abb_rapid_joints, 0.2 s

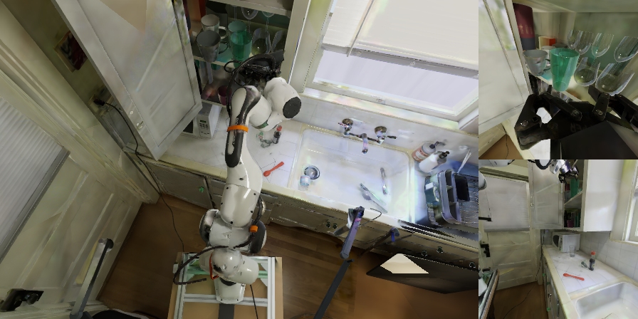R joints -16 -1 1 -81 50 135 122, 707 -91 747, 89 32 -32, 36 -93 6, 89. Camera -95 -33 1493, 45 -1 -89, 0 -100 1
MoveAbsJ [-16.2,-1.2,0.9,-80.9,50.4,134.9,121.8], vmax, fine, tool0;
g_MoveTo 89.2;

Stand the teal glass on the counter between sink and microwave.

MoveAbsJ [-15.9,-0.6,1.1,-80.5,52.3,134.5,123.5], vmax, fine, tool0;
